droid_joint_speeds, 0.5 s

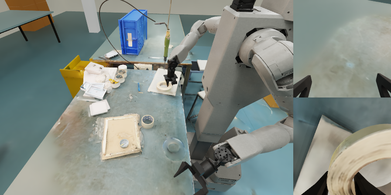R joints -37 -73 77 125 17 -37 63, 323 -267 78, -2 2 -100, 96 28 -1, 35. L joints -44 -1 32 -129 25 21 -10, 284 523 151, 77 52 -38, 56 -83 0, 90. Camera 412 736 819, 8 -74 -67, -99 -11 0

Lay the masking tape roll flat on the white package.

[0.35, -0.09, -0.26, -0.20, -0.10, 0.12, -0.19, 0.72, 0.00, 0.00, 0.00, 0.00, 0.00, 0.00, 0.00, 0.01]
